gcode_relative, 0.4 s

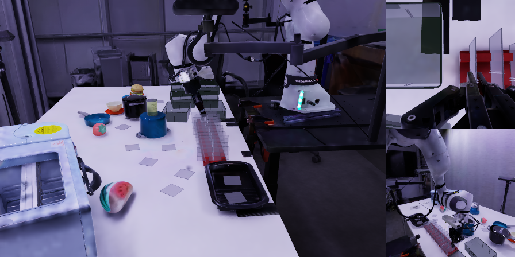R 394 -16 55, -37 0 -93, -1 100 0, 7. Camera 500 1313 534, -4 -92 -38, -100 5 0

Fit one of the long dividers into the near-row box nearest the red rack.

G91 G1 X-0.1 Y0.5 Z13.9 A0.0 B0.0 C0.0 S0.0
